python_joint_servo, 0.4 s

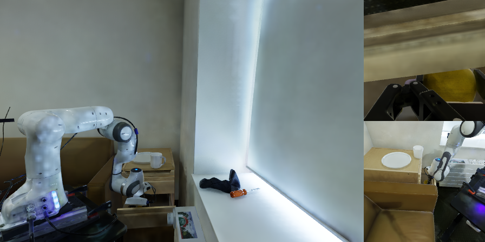R joints 1 86 5 -92 -10 188 -24, 547 100 62, 17 12 -98, -55 83 1, 64. Camera -209 -852 852, 78 61 -12, 61 -79 0
arm.servo_j([0.019, 1.504, 0.082, -1.597, -0.175, 3.281, -0.419])
arm.gripper.move(0.064)

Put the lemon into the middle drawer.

arm.servo_j([0.024, 1.564, 0.080, -1.510, -0.192, 3.238, -0.439])
arm.gripper.move(0.024)
